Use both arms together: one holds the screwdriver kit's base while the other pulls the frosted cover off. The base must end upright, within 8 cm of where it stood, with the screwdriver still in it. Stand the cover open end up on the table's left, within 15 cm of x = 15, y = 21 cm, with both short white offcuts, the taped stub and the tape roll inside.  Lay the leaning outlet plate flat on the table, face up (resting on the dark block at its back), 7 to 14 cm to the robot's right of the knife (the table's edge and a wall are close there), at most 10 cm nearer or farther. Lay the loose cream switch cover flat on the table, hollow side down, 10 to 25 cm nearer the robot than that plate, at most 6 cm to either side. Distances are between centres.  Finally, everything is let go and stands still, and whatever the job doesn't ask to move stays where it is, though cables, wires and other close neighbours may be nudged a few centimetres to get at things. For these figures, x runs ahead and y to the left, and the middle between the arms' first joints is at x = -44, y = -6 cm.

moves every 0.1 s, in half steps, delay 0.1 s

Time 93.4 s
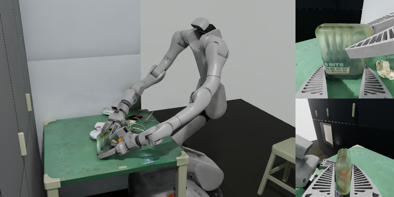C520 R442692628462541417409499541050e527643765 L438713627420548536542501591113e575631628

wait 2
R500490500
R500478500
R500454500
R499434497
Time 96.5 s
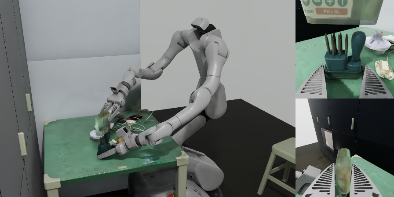C520 R442662629462540416409501542049e522641769 L439713628421549537542500591118e577631628

R521508560483508477490 L540474476
R531510587476512466490 L556460473
R541522599473514461490 L570456482490510499494
R548528598472514458490 L576454495480518495494
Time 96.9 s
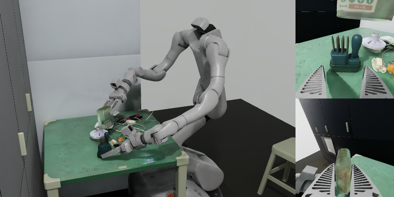C520 R445659644463533413415527546049e531647778 L448708623422550537544502590117e587632625

R551534590471514456490 L566452513467530492483
R552536582471514456490 L558460529457540491486
R554538576469514455490 L549458536455544490483
R555536572468514457490 L547456536455542490487
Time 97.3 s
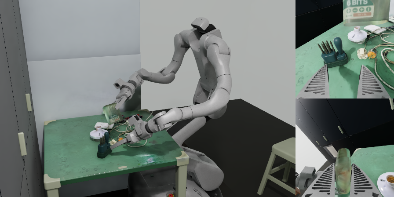C520 R453663661463525410433560544049e549653788 L461701629436566539565520573093e597626618

R555536572468514457490 L543452534454542492483
R553534572468514457490 L542452536454544492485
R552534574469516455490 L539458535456546493483
R552532574469516455490 L533460533457548495487e479426463
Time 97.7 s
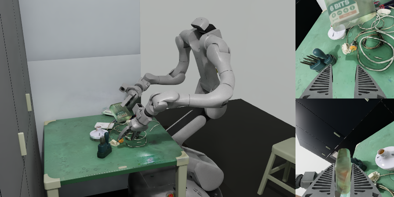C520 R461667676460515410459585532049e567655793 L471695637453582533585533541065e597616612

R552532574469514455490e590488527 L527466531463550497484e473426467
R551532573468514457490e586484528 L521464520464552500490
R547536576470516458490 L514474520468554499491
R547536576471516456490 L513484528475556500495
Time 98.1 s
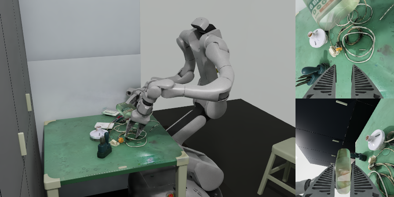C520 R469670690454507411489599513049e584652797 L478693643467591526594534500047e591606608

R551534573469516455490 L508490524478556501493e454460492
R553534572469514455490 L507498524479558499500e448458492
R553536572469514455490 L497488514478556501494
R553534572471514456490 L496490518480556502495
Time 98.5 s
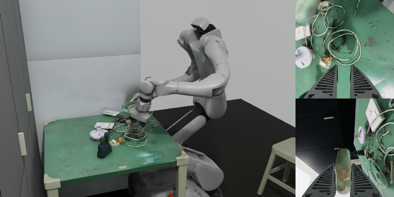C520 R477674705446501416520597489049e598647799 L482695648479595522586529458037e581601607

R553534572471514456490 L503498527481558500493
R552534574469514455490 L506500525481558500500e442468507
R552534569470512458490 L501494522480558502494
R549534566473512461490 L495490520480558502500
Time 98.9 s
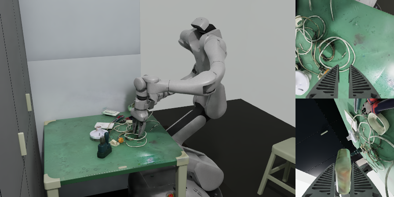C520 R485679720438500422545582465049e608642801 L486698653489598516563519425028e570597610

R538526547483508471490 L502498524481558500494
R530520530490504481490 L498494523481558500500
R517510512494502492490 L502498524481556500494
R509508503 L498496523483554500500
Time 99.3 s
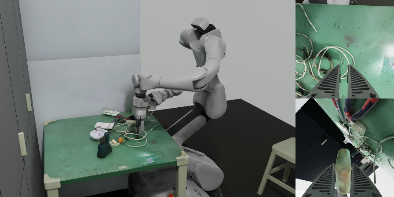C520 R490682727434502424554571455049e613638802 L489701657496600505529506404020e559593613

R504504501 L500496517487540500500
R504502499 L498494512491526501500
R504502499 L496494505496512501500e483474505
R504500499 L497494503e491478501
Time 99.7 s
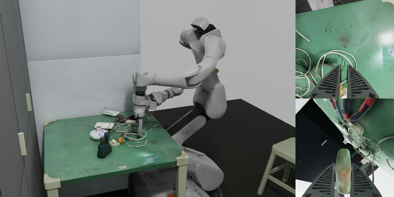C520 R490682727434502425554571455049e613638802 L491702660498600499509499400018e553591616

R504500499 L487486500
L495492502
L497494503
L497494503
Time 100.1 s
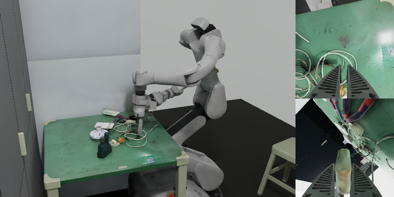C520 R491682727434502425554571455049e613637803 L489701659497600499509499400018e552589617

L499496504
L501498503
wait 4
L499524502500504500500
L497548503
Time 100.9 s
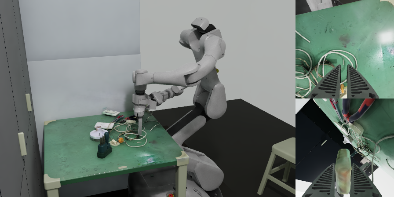C520 R491682727434502425554571455049e613637803 L489702660496600499508500400018e552590617

L501564503500506500500
L502566505e482508515
L503542503e483496511
L489504496
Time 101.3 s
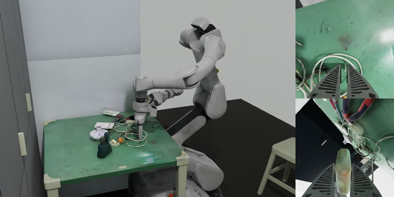C520 R491682727434502425554571455049e613637803 L490713661497600500505500400018e550592619

L491510495
L497526497
L501522498
L503512499
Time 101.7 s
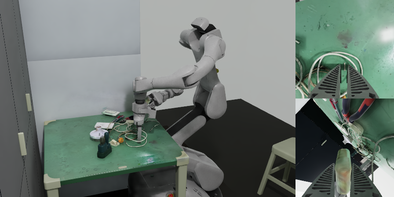C520 R491682727434502425554571455049e613637803 L489715661496600500505500400018e549592620

L499506496
L499504496
L501504496
L501504498
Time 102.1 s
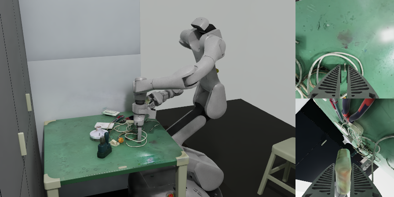C520 R491682727434502425554571455049e613637803 L489715661496600500505500400018e549592620

L501504498
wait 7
L501502498
hold
L501500498500502500495
L501500498500502500495e495492502
L501502498498500499495
L499500497498500499495
L499500496500500500495
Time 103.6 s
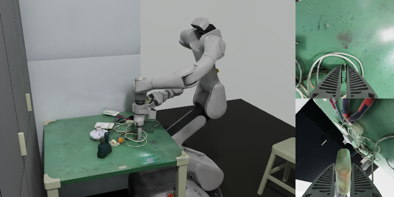C520 R491682727434502425554571455049e613637803 L489715661496600500504500400009e549592620

L500500494500500500495
L499500497500498500495
hold
hold
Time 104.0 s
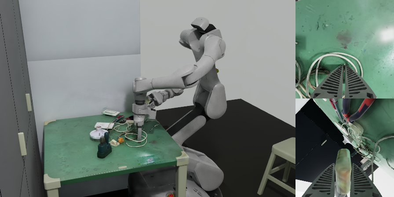C520 R491682727434502425554571455049e613637803 L489715660496600499505500400003e549591620

hold
L501500503500500500508
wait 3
L501478503
L501458504
L496428501
L494406498
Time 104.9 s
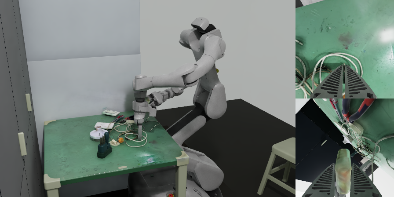C520 R491682727434502425554571455049e613637803 L490708662498600500505500400003e550587618

L492402510511490506500e520428473
L494410523521482507500e536430464
L491414526526476509500
L496426530527476507500
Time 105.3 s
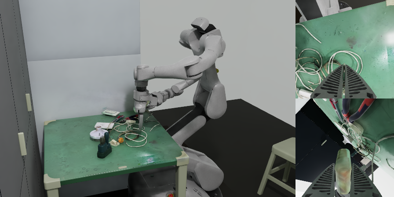C520 R491682727434502425554571455049e613637803 L490690667494599512515513402003e556578613

L503436533528474506500
L504440537528474506500
L506448542527476507500
L507454545529476508500e562486475
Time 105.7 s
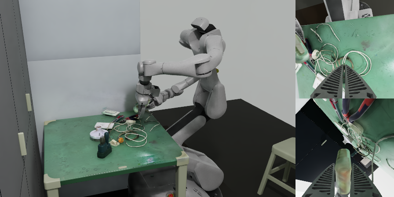C520 R491682727434502425554571455049e613637803 L490678676486595530530532410003e567574607

L510462550530474506500e560492479
L505460551528474506500
L511470559528476506500
L512476562528476506500
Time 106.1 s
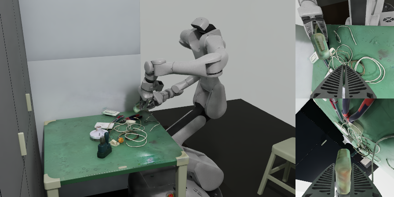C520 R491682727434502425554571455049e613637803 L492671688476586545542551425003e578574603

L515482567530476504500
L514484569530474504500
L511494540516484502500
L509500539514488503500
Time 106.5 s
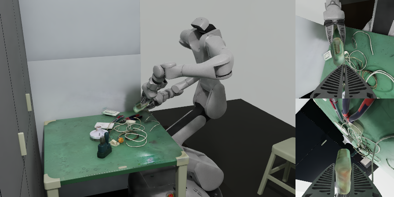C520 R491682727434502425554571455049e613637803 L494667700466576555551564443003e586576602

L504498550518486504500
L507500545514488503500
L503510535508492501500
L496516528
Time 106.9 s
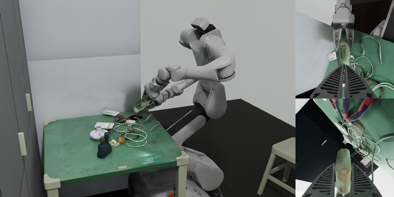C520 R491682727434502425554571455049e613637803 L495667708460570559554570453003e587579602

L497516527
L496510518e492524504
L497508516e495522502
L504520514
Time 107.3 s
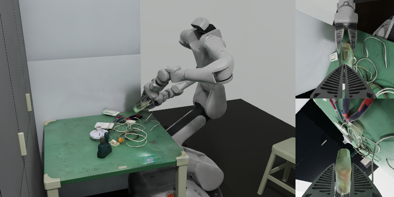C520 R491682727434502425554571455049e613637803 L494669712460570560554571454003e585582602

L499514510
L495510507
L495510507
L495510507
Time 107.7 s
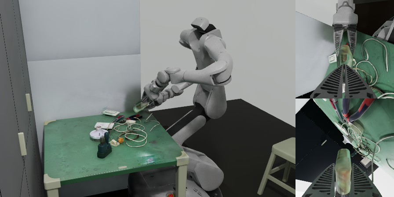C520 R491682727434502425554571455049e613637803 L494671714460570560554570454003e583584603

L495508507
L495506502
L496504499
L497502497
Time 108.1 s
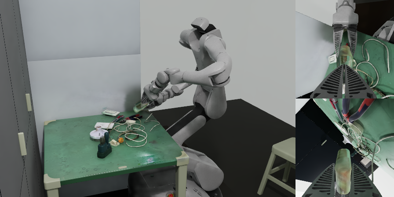C520 R491682727434502425554571455049e613637803 L493672715460570560554570454003e582585603

hold
hold
hold
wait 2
L500500500500500500514
